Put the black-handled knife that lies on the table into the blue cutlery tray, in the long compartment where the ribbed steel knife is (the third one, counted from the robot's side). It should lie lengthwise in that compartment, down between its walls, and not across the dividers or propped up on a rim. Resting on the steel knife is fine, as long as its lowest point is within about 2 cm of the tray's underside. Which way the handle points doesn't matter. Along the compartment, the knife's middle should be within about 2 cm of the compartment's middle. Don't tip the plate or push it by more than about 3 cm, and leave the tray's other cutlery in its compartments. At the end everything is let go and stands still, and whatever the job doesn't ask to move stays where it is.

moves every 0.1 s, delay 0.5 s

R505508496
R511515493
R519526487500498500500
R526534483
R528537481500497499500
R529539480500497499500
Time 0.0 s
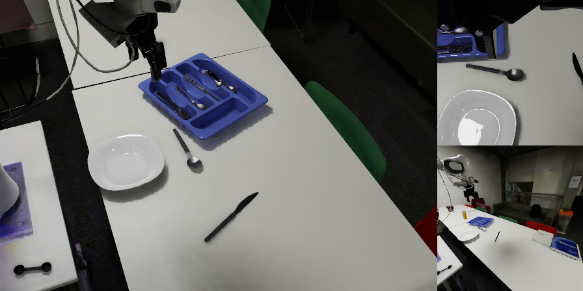C546 R454675470499600502438498579087e337601447

R530539480500496499500
R530539481500496498500
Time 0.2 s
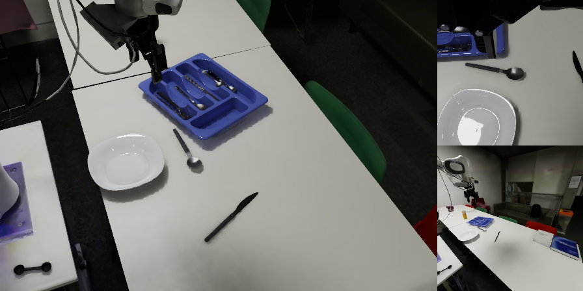C546 R456678469498600502438498579087e339601448

R523528486501497498500
R523528487501497499493
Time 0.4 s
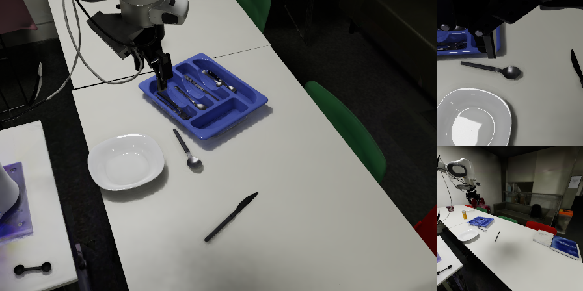C546 R459683467498600502438498578087e342601448

R525528486502497499493
R529532484502497498495
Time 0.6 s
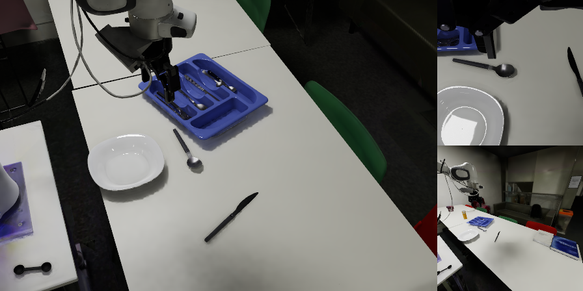C546 R463689464498600501437498577087e346601450

R525524487501498498500
R527526486501498499493
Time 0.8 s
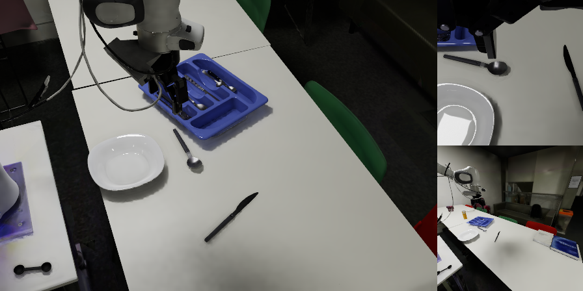C546 R466694461498600500436499576087e350601451

R529527486501497499493
R533531483501497498495
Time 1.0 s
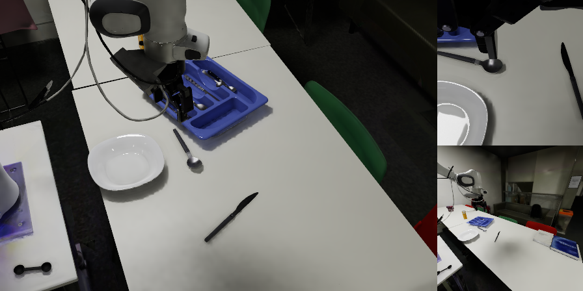C546 R468698459498600500435499576080e354601452

R529524485500498498500
R530526485500498499493
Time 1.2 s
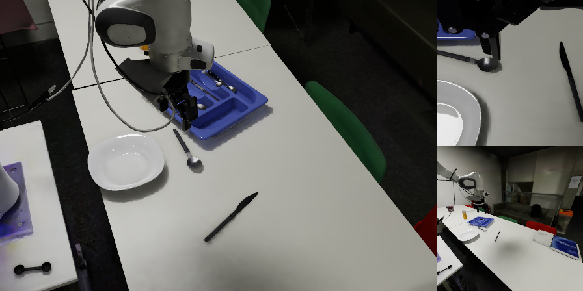C546 R471703457498600500434498575080e357601453

R531528485500497499492
R534532483501497498494
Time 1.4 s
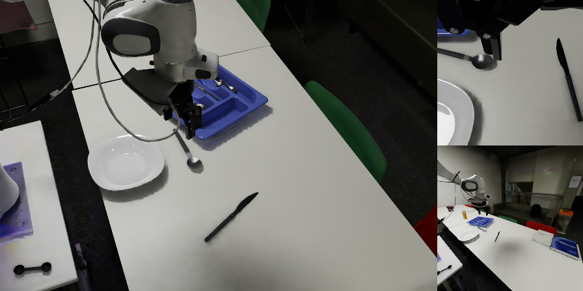C546 R473707455498600501433498575073e361602454

R529524485501497498500
R528528485500497498493
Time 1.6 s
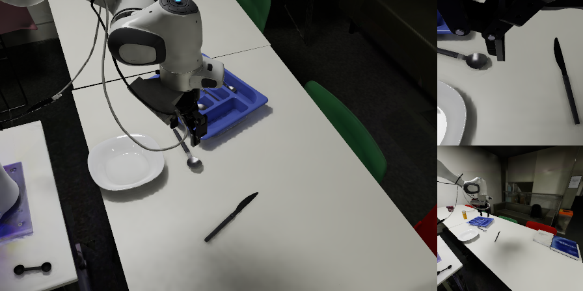C546 R476712453498600500433498574073e365603455

R529530485500497498493
R531535485500497498495
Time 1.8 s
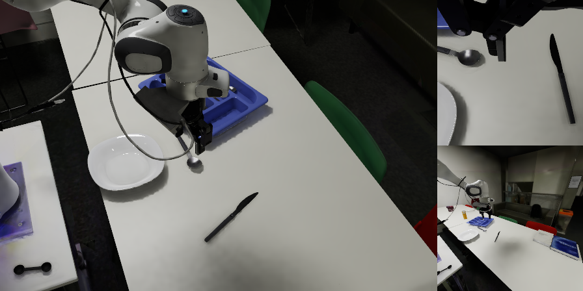C546 R479716451498600500432498573065e370604457

R530540485500497498500
R529544485500497498500
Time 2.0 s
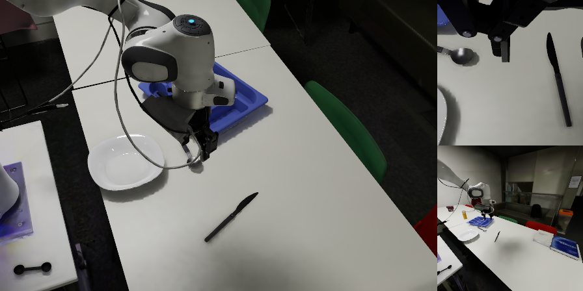C546 R482721449498600501431498573066e374606458

R528545487500497499500
R525546490501496499500
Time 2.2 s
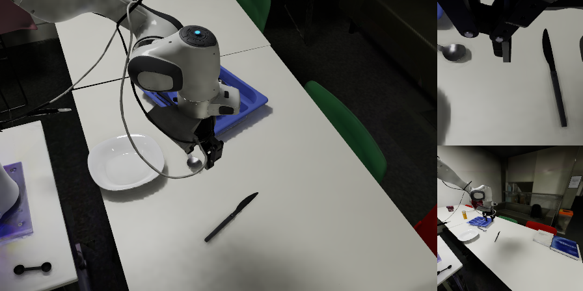C546 R485725447498600500431499572058e379608459

R524547492501496498500
R522546493501496498500
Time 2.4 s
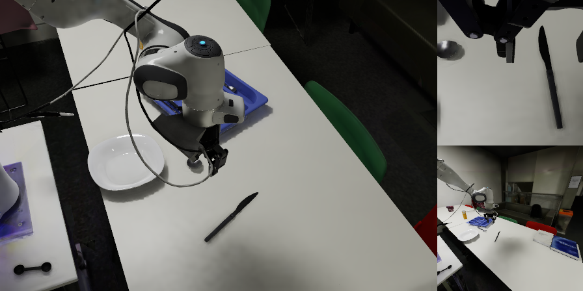C546 R487730445498600500430499571058e383610460

R519544495500497498500
R517540496500497498500
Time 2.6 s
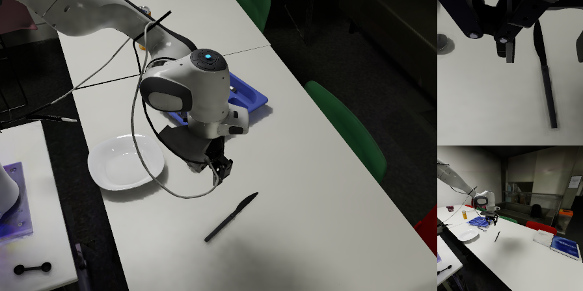C546 R490737443498600500429499571058e389613461

R516535498501497497500
R514529499501498497500
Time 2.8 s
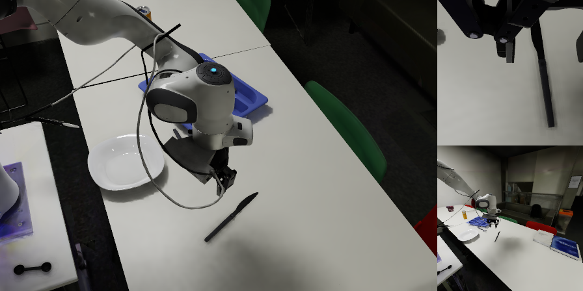C546 R491744442498600500428498570058e393617461

R513521499501498497500
R512516499501499497500
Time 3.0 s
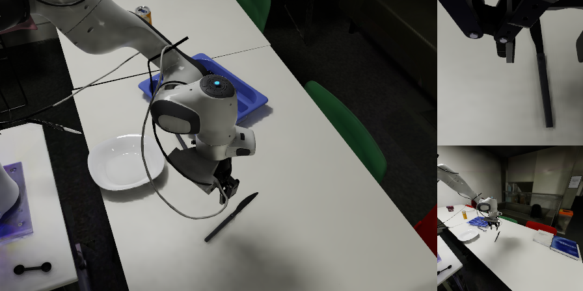C546 R493751441497600500427498569058e398620462

R512512499502499497500
R511511499502499498500
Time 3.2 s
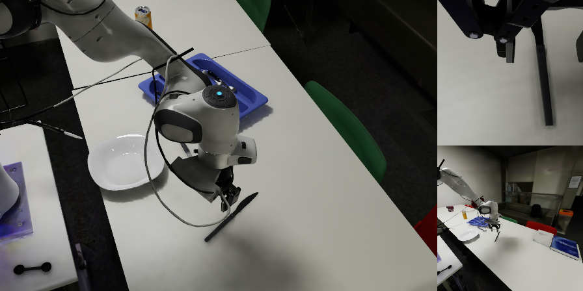C546 R493757441497600499426499568058e401623462

R510510499501499498500
R510510499
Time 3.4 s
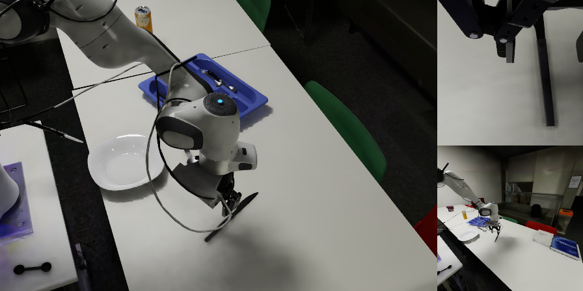C546 R494762440497600499426499567058e403625462

R510510500501499497500
R510510501501499497500
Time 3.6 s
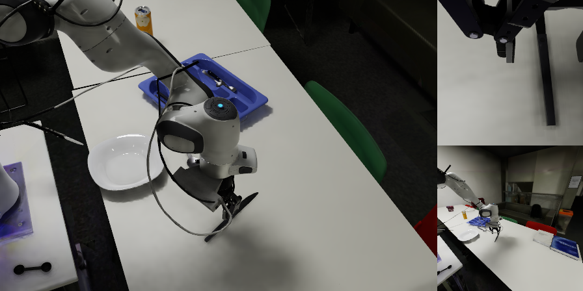C546 R494764440498600499426499567058e405626462

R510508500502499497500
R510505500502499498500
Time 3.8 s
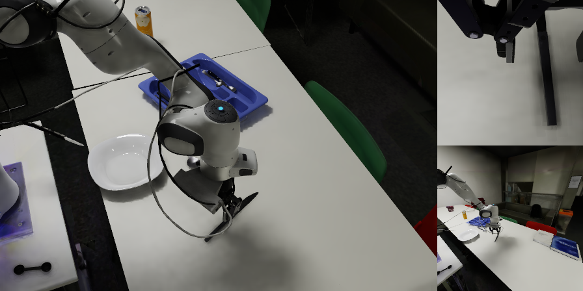C546 R494765440497600499426499567058e405627462

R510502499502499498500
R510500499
